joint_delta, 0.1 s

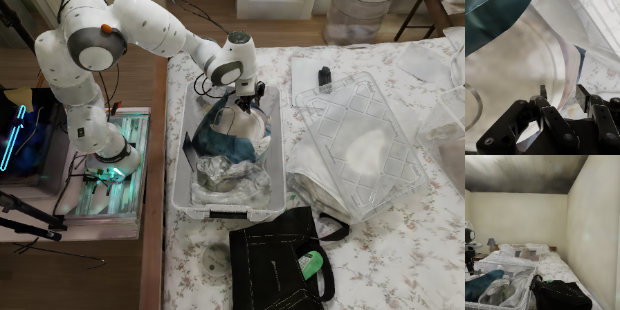R joints 13 10 4 -131 -14 149 79, 546 155 210, 18 -7 -98, 76 64 10, 45. Camera 442 -548 1196, 1 45 -89, 100 -4 0

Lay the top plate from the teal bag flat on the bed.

R502527491487480540523499
